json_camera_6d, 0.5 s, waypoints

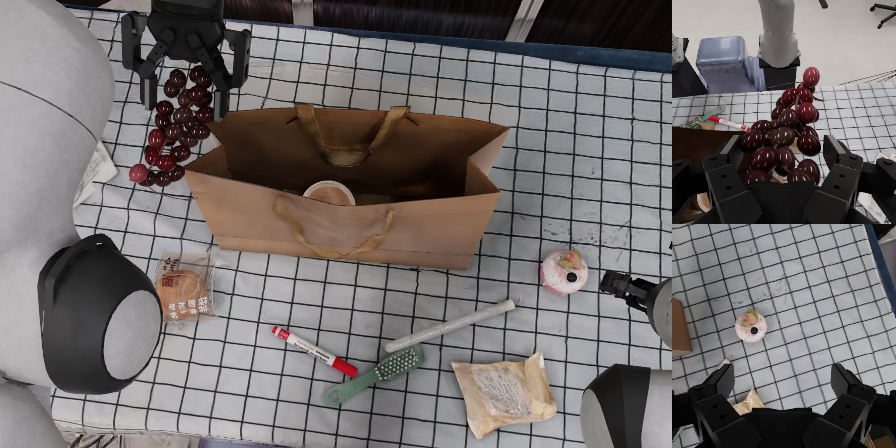R 385 95 858, 15 3 99, 91 39 -15, 85. L -171 -135 801, -13 87 48, -98 -18 6, 70. Camera 1095, 0 -29 -96
{"right": {"position": [0.385, 0.095, 0.858], "rotation": [0.389, -0.921, -0.033, 0.909, 0.390, -0.146], "gripper": 0.085}, "left": {"position": [-0.171, -0.135, 0.801], "rotation": [-0.134, 0.466, -0.875, -0.983, -0.178, 0.056], "gripper": 0.070}}

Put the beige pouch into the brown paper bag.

{"right": {"position": [0.401, 0.102, 0.901], "rotation": [-0.169, -0.961, -0.218, 0.983, -0.182, 0.037], "gripper": 0.085}, "left": {"position": [0.023, -0.139, 0.761], "rotation": [-0.072, 0.896, -0.438, -0.997, -0.068, 0.024], "gripper": 0.030}}
